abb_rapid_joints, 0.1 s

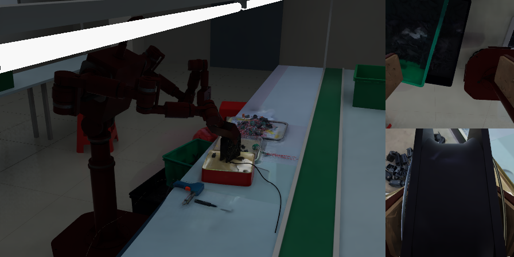R joints 12 102 2 -25 109 51 -45, 590 51 153, 22 61 -77, 94 -34 0, 46. L joints 18 69 -62 -113 -59 140 -57, 330 424 152, -2 1 -100, 3 -100 -1, 74. Camera 1024 -1678 861, -32 88 -34, 94 34 0
T_ROB_R: MoveAbsJ [12.2,101.8,1.9,-24.6,109.2,50.7,-44.8], vmax, fine, tool0;
T_ROB_R: g_MoveTo 46.0;
T_ROB_L: MoveAbsJ [17.6,68.7,-62.2,-112.5,-59.1,140.0,-56.8], vmax, fine, tool0;
T_ROB_L: g_MoveTo 74.0;

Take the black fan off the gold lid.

T_ROB_R: MoveAbsJ [12.5,101.7,1.9,-24.9,109.2,50.8,-44.5], vmax, fine, tool0;
T_ROB_R: g_MoveTo 0.1;
